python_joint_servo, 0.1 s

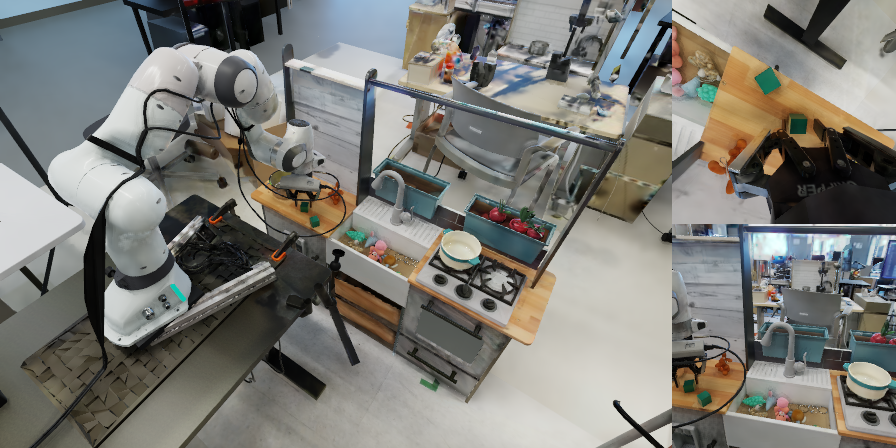R joints 5 55 0 -104 1 159 -28, 589 53 194, -3 -1 -100, -53 85 1, 49. Camera -171 -677 1152, 56 42 -71, 60 -80 0
arm.servo_j([0.093, 0.963, -0.007, -1.824, 0.014, 2.773, -0.482])
arm.gripper.move(0.049)

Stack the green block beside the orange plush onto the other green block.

arm.servo_j([0.090, 0.986, -0.005, -1.820, 0.032, 2.818, -0.458])
